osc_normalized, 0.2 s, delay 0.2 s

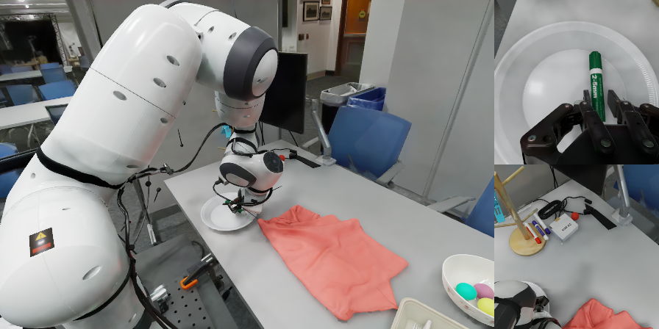R 422 345 18, -10 56 -82, 98 18 0, 30. Camera 93 -329 639, 43 75 -49, 85 -53 -6

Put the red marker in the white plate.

[0.134, 0.098, 0.123, 0.040, 0.008, -0.058, 0.32]
